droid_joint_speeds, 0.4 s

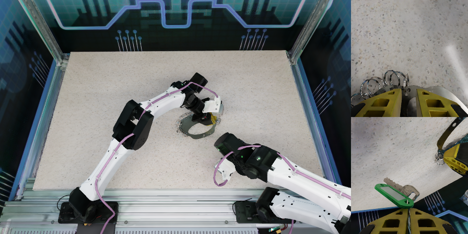R joints 50 53 35 -47 36 -96, 205 -216 129, 66 -12 -74, 54 77 36, 3. L joints -41 151 127 -42 41 54, 365 -154 25, -20 -68 -71, -96 27 2, 16. Camera -159 -2 953, 50 1 -86, 0 -100 -1

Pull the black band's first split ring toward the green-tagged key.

[0.00, 0.00, 0.00, 0.00, 0.00, 0.00, 1.00, 0.00, 0.00, 0.00, 0.00, 0.00, 0.00, 0.83]
